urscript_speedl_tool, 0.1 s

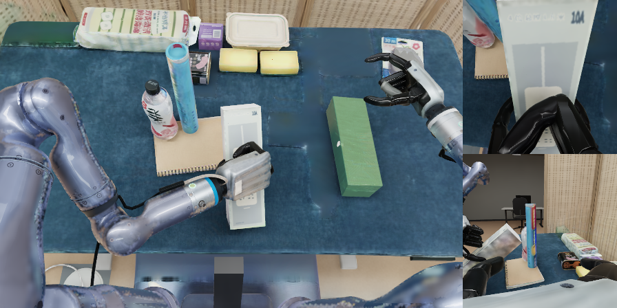R 298 597 459, -99 -3 16, 16 -1 99, 90, tips -12 79 135, -18 155 142, -26 78 89, -36 77 70, -51 83 60. L 36 694 319, -7 89 46, 99 2 11, 70, tips 25 82 126, 41 140 141, 37 73 85, 46 78 65, 62 74 56. Camera 850, 2 90 44, 100 -2 0

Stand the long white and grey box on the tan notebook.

speedl(in_tool([0.000, 0.000, 0.000, 0.00, 0.00, 0.00]), a=5) # right
rq_move(2) # right
set_thumb([0.000, 0.000, 0.000]) # right
set_index([0.000, 0.000, 0.000]) # right
set_middle([0.000, 0.000, 0.000]) # right
set_ring([0.000, 0.000, 0.000]) # right
set_little([0.000, 0.000, 0.000]) # right
speedl(in_tool([0.033, -0.137, -0.028, -0.03, 0.58, -0.04]), a=5) # left
rq_move(134) # left
set_thumb([0.000, 0.000, 0.000]) # left
set_index([0.000, 0.000, 0.000]) # left
set_middle([0.000, 0.000, 0.000]) # left
set_ring([0.000, 0.000, 0.000]) # left
set_little([0.000, 0.000, 0.000]) # left
